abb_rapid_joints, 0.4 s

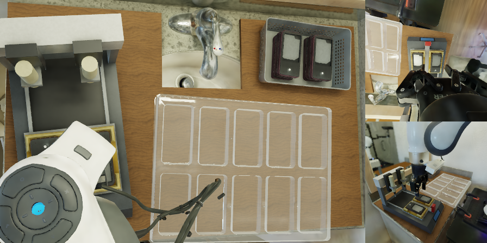R joints 16 -4 20 -141 4 137 21, 375 281 199, -3 2 -100, -20 98 3, 68. Camera 435 236 868, 8 -23 -97, 6 -97 23
MoveAbsJ [15.8,-3.5,20.5,-141.0,3.9,136.8,20.5], vmax, fine, tool0;
g_MoveTo 68.5;

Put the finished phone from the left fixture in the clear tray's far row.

MoveAbsJ [16.9,4.0,21.4,-137.3,-2.8,140.6,28.1], vmax, fine, tool0;
g_MoveTo 68.7;
